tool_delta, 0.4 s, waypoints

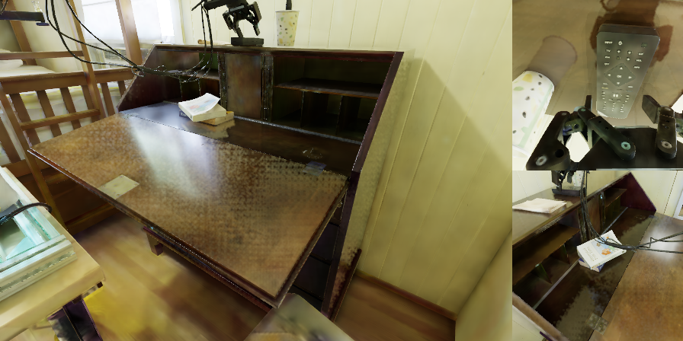R -25 -3 1090, 38 87 32, -83 18 53, 75. Camera 285, 0 47 88, 100 -1 0

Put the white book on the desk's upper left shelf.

R560488392500501500499
